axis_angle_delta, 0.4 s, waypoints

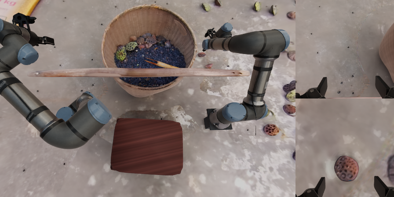R 695 -558 126, 16 15 -98, 67 -74 0, 87. L 374 579 619, 47 0 -88, 1 -100 1, 88. Camera -227 19 1324, 34 -1 -94, -3 -100 0

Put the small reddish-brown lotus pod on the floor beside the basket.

right position: -0.4 -0.2 4.2; rotation: -0.72 -0.63 0.29 0.6; gripper: 8.8
